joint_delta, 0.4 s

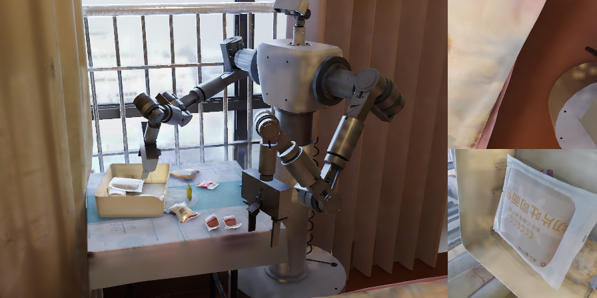R joints 166 -102 -127 -43 -2 134 -148, 530 -270 129, -9 -61 -79, 26 75 -61, 94. L joints -125 -84 107 -110 -23 140 -30, 487 422 136, 2 -2 -100, 1 -100 2, 94. Camera 1296 1410 860, -53 -78 -34, -83 56 0

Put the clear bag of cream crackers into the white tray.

R501499532483460516474501
